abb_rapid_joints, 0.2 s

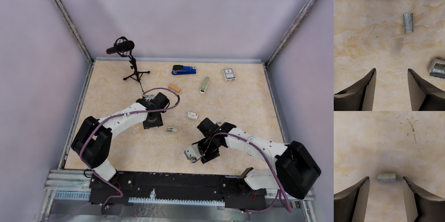R joints 44 80 42 -48 -18 -75, 144 -140 29, -17 29 -94, 87 49 -1, 47. L joints -37 98 66 -47 -15 -49, 272 127 55, 31 9 -95, 24 -97 -2, 44. Camera -88 31 913, 46 3 -89, 4 -100 -1
T_ROB_R: MoveAbsJ [43.6,80.2,42.5,-47.8,-17.7,-75.1], vmax, fine, tool0;
T_ROB_R: g_MoveTo 47.1;
T_ROB_L: MoveAbsJ [-36.8,97.5,66.0,-46.6,-15.3,-49.5], vmax, fine, tool0;
T_ROB_L: g_MoveTo 43.6;

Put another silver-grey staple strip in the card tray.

T_ROB_R: MoveAbsJ [43.8,80.1,41.4,-46.2,-17.4,-74.8], vmax, fine, tool0;
T_ROB_R: g_MoveTo 48.0;
T_ROB_L: MoveAbsJ [-28.8,96.4,66.2,-46.3,-15.5,-48.7], vmax, fine, tool0;
T_ROB_L: g_MoveTo 44.3;
